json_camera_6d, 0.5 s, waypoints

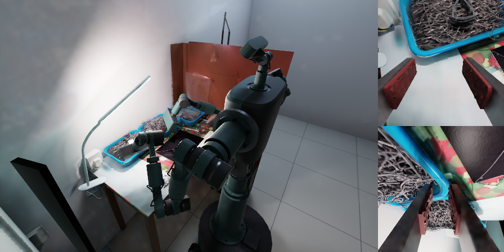R -174 37 1232, -51 74 44, 33 64 -70, 15. L -301 146 990, -39 34 86, 80 -34 49, 46. Camera 826, 0 -83 -56
{"right": {"position": [-0.174, 0.037, 1.232], "rotation": [0.796, 0.210, 0.568, 0.329, 0.638, -0.696], "gripper": 0.015}, "left": {"position": [-0.301, 0.146, 0.990], "rotation": [-0.460, -0.876, 0.141, 0.800, -0.341, 0.494], "gripper": 0.046}}

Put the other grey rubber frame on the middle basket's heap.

{"right": {"position": [-0.169, 0.076, 1.210], "rotation": [0.797, 0.215, 0.564, 0.327, 0.632, -0.703], "gripper": 0.016}, "left": {"position": [-0.301, 0.145, 0.991], "rotation": [-0.460, -0.876, 0.145, 0.799, -0.337, 0.498], "gripper": 0.045}}
